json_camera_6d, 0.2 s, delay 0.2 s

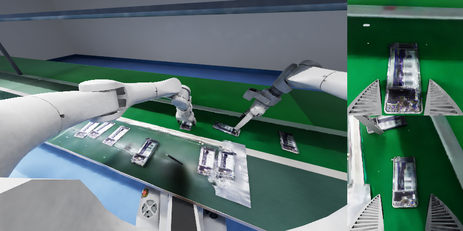R 396 41 767, -31 62 72, 55 -50 67, 100. L 90 53 864, 16 42 89, 95 18 -26, 99. Base. Camera 572, -1 -81 -59
{"right": {"position": [0.396, 0.041, 0.767], "rotation": [-0.777, -0.600, 0.188, 0.549, -0.500, 0.670], "gripper": 0.100}, "left": {"position": [0.090, 0.053, 0.864], "rotation": [0.266, -0.890, 0.369, 0.950, 0.177, -0.258], "gripper": 0.099}, "base": [0.000, 0.000, 0.000]}

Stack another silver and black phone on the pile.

{"right": {"position": [0.396, 0.041, 0.766], "rotation": [-0.777, -0.600, 0.189, 0.549, -0.500, 0.669], "gripper": 0.101}, "left": {"position": [0.090, 0.054, 0.866], "rotation": [0.266, -0.892, 0.366, 0.950, 0.177, -0.258], "gripper": 0.080}, "base": [0.000, 0.000, 0.000]}
